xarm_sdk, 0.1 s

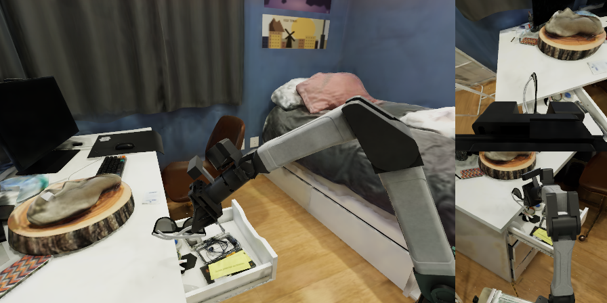R 380 348 89, 19 78 -59, 93 -33 -13, 15. Camera -74 463 497, 84 -39 -39, -43 -90 -2
arm.set_servo_cartesian([380.4, 348.2, 89.3, -167.2, -52.6, 60.1])
arm.set_gripper_position(172)

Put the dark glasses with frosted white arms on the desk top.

arm.set_servo_cartesian([388.4, 383.3, 69.1, -165.7, -50.1, 55.6])
arm.set_gripper_position(0)
